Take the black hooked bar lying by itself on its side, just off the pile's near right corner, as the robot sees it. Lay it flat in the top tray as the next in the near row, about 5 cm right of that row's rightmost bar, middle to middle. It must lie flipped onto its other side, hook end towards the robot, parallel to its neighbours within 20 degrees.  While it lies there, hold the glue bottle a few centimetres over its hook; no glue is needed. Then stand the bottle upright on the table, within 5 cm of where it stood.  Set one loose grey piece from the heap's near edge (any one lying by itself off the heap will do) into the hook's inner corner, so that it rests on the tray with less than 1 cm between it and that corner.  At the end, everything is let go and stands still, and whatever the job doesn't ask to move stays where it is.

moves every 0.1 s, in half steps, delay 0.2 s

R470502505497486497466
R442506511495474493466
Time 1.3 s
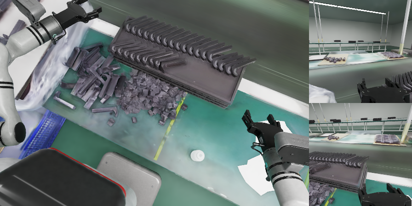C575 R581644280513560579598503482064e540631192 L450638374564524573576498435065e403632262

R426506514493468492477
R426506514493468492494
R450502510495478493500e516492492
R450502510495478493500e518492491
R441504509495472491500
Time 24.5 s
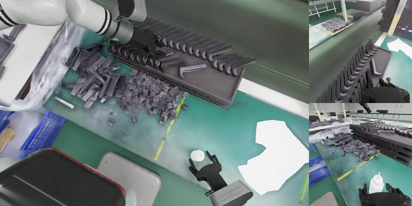C575 R542677249468564570591500542060e548603148 L508635328566574511516500401027e404580307

R498506507 L470488505
R500504504 L475490503
R500504504 L480492503
R500504504 L482496502
R500504504 L485496501
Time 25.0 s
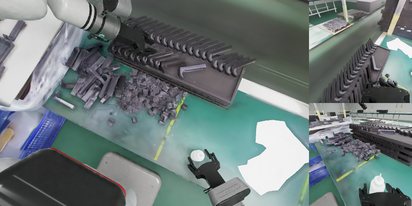C575 R542678250468564570591500542060e548604149 L501631328566575511516500401027e397578306

R501502504 L485496501
R501504504 L485494501
R501504504 L486496503
L492498501
hold
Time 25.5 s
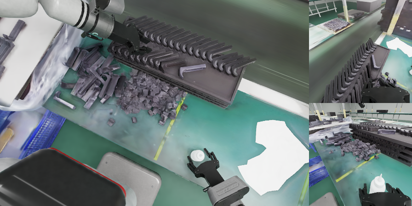C575 R541679251468564570591500542060e548605150 L498630329566575511516500401027e394578305

hold
hold
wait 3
R500500500500500500465
R500500500500500500465
R500500500500500500476
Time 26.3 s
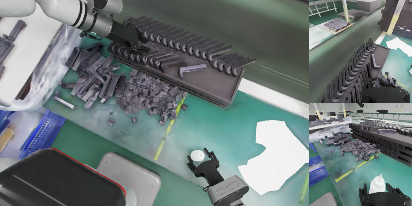C575 R541679251468564570591500542054e548605150 L497630329566575511516500401027e394577305

R500500500500500500489
R500500500500500500489
R500500500500500500489
R497474514
R491450529
R486422543
R485414546
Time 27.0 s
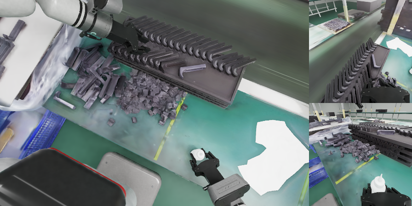C575 R541676253468564570591501541037e550603150 L497630329566575511516500401027e393577305

R485408552502496495490
R488410555502496495490
R489418562502496495490e552476549
R486426567502496495490e548486561
R482438573502496495490
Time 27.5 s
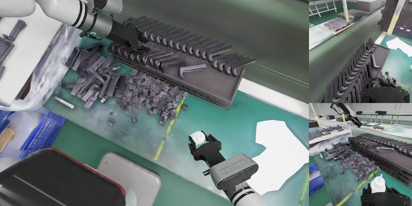C575 R537655266468564570591502540037e563593157 L497630329566575511516500401027e393577305

R481446577502496495490
R481460575500496496490
R484472572
R486480561
R484488561
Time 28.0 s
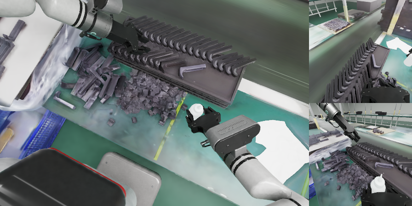C575 R533642284468565570591501541037e573592176 L497630329566575511516500401027e393577305

R484494568
R483494570
R481494571e491522574
R481498571e486520573
R480496567
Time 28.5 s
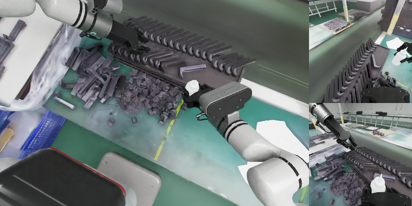C575 R530640303469565569591500541037e575594196 L497630329566575511516500401027e393577305

R485498542
R489498534
R493500532
R491498533
R491500527
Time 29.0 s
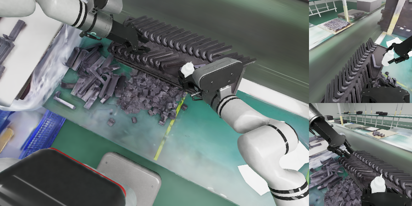C575 R528640314468565570591500541037e573596208 L497630329566575511516500401027e393577305

R493500522
R494498517
R495498515
R497498514
R497498514
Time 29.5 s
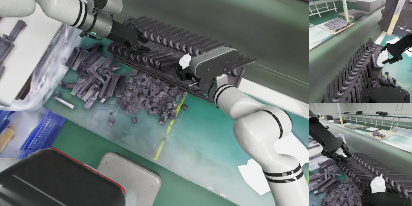C575 R526640320468565569591500541037e571596214 L497630329566575511516500401027e393577305

R495498515
R495498510
R497498503
hold
hold
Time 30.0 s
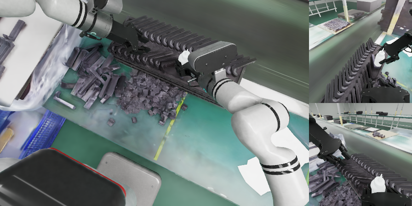C575 R526640322468565569591500542037e570596216 L497630329566575511516500401027e393577305

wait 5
R505500473
R511498443
R521500428
R524502427
R521504428
R521502428
